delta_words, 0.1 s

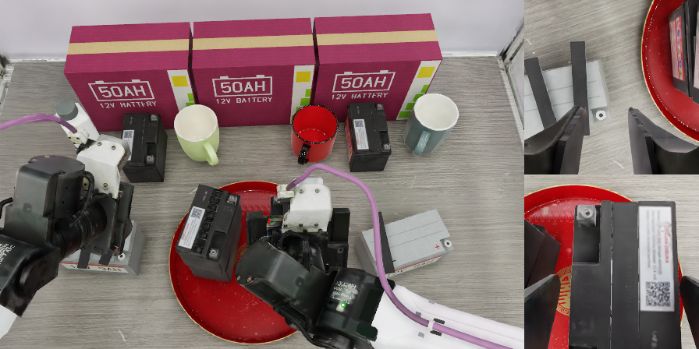R 40 693 252, -4 49 87, 100 0 5, 86. L -226 669 260, 18 76 63, 96 1 -29, 33. Camera 858, -1 89 45, 100 1 0

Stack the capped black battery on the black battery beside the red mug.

R right 2 down 9 near 2 tipnear 5 ccw 1 tipright 2 open 1 L left 29 down 39 away 9 tipaway 5 ccw 2 tipright 1 open 2
